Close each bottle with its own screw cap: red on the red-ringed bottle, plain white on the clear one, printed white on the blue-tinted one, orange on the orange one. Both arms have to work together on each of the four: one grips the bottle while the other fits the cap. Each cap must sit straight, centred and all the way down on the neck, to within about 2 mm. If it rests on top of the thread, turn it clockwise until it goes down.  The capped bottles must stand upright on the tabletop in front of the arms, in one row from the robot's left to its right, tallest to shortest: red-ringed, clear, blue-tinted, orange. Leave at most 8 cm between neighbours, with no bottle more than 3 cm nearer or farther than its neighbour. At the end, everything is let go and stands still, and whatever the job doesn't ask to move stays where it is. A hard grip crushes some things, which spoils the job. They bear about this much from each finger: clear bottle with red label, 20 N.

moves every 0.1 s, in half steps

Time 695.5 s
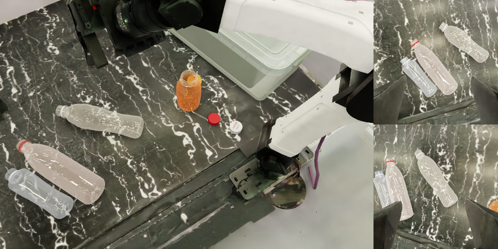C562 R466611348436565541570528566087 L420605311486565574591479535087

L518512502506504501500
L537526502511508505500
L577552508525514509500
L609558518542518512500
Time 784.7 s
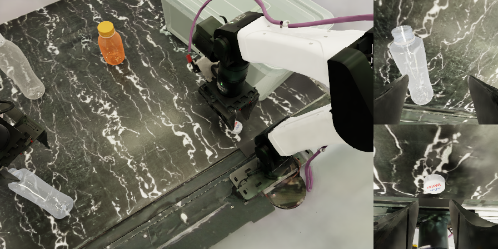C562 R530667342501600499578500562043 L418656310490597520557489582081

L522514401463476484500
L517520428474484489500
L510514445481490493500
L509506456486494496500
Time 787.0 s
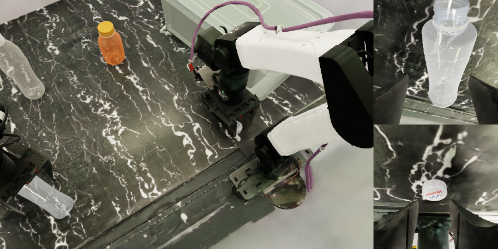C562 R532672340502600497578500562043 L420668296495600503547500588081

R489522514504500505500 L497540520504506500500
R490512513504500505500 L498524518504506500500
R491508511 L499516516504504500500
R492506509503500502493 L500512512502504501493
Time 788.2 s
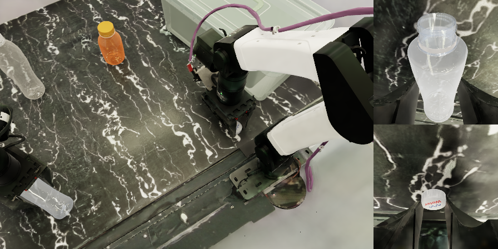C562 R531674342501600499578500562030 L419673299496600506549497587048

R498502503 L501500498500500500486
R498502503 L501500498500500500486
R498502503 L501500498500500500493
R498502503 L499500497500500500493
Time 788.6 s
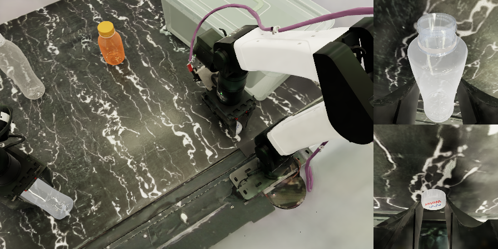C562 R531674342501600499578500562030 L419673299496600506549497587046

R498502503 L501500498500500500493
R496502502
R498502503
R498502503
R498502503
R498502503
R498502503
R498502503
R496502502
R496502502
R498502503
R498502503
R498502503
R490494508 L498490499
R484486514 L498478499
R465464526501496503490 L502450501501502503490
R446442537501494506490 L504424505505506508490
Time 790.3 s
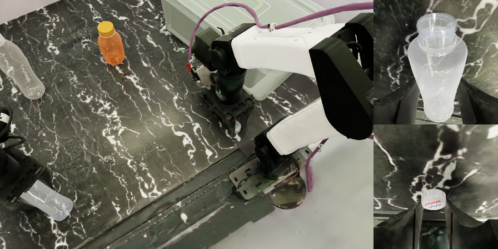C562 R530674342502600498579500562030 L420673298496600505549498587047

R414418541503478514490 L511414521521524527490
R399402529502464520490 L517414537540542546490
R391396508497450524490 L523430543549554561490
R394396496492442524490 L516442546554556569490
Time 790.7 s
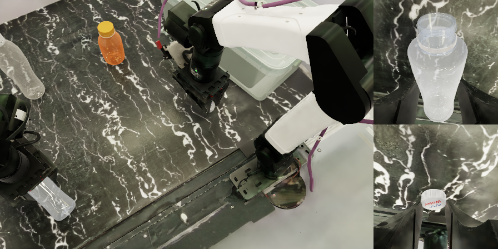C562 R511662351488599503567505574030 L426662299483596521568496573046

R394398493492436524490 L506456558555554574490
R392398492492432524490 L504456578560552575490
R392398492494430525490 L509446607564552575490
R392396492495428527490 L515436627568554573490
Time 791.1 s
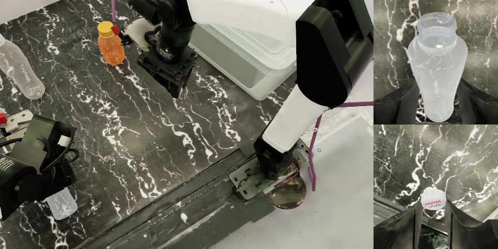C562 R492649354474597498541513590030 L429660305466580549587508548046

R393396490495428527490 L519430644568550568490
R394396488495428527490 L524428651566548564490
R394396486495426527490 L527432651562542560490
R395396484495426527490 L530430648561540554490
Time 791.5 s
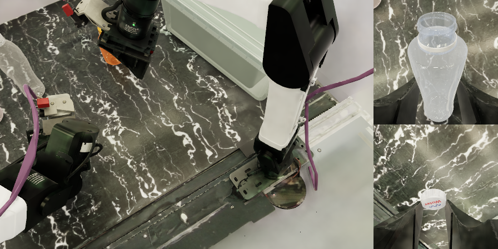C562 R474637357462592491513515598030 L432658319464559572593523528046

R399406480496428526490 L535424644559540549490
R407418475494432525490 L540418645559540546490
R436452463494446517490 L539416635557536540490
R461478457492458509490 L538416625553534535490
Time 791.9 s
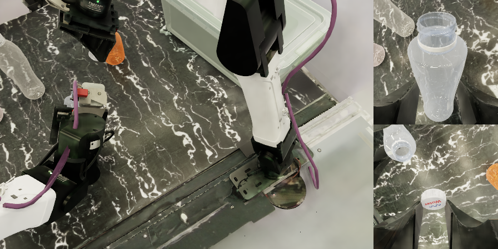C562 R454627360453586480482512598030 L437656336471538588590542512046

R490492456492472502490 L533420598548528525490
R499488464494482501490 L528422581542522516490
R502482473495488504490 L522424559536514506490
R508478476495490504490 L518432544531508500490
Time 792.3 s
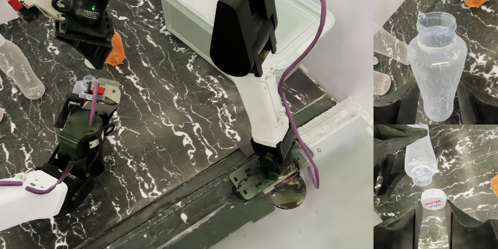C562 R452629356456586475474514596030 L440653346479524595585553506046

R507476478495492504490 L514440535524504496490
R507478478496492502490 L512450531520502494490
R508478479496492502490 L509456527518502494490
R508478479496492502490 L509456527519500493490
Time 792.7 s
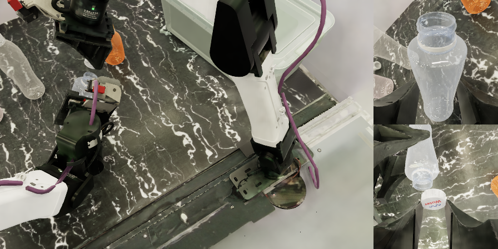C562 R452629356456586475473514595030 L440651347479521595584554506046

R508478479496494502490 L510458525518500494490
R508478484 L509466520513500494490
R505480489 L505480510509500496490
R503482495 L502494504
